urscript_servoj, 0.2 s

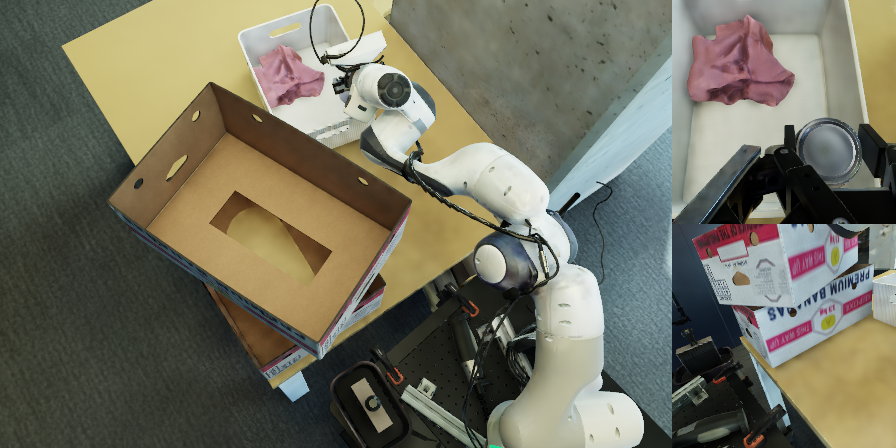R joints -31 59 32 -59 -50 149 -153, 906 -207 266, 63 -20 -75, -28 -96 3, 50. Camera 241 366 1509, 28 -22 -93, -61 -79 1
servoj([-0.5418, 1.0309, 0.5552, -1.0242, -0.8783, 2.6079, -2.6619])
rq_move(111)

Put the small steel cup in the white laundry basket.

servoj([-0.4922, 1.1257, 0.5399, -0.8748, -0.8843, 2.5763, -2.7222])
rq_move(226)
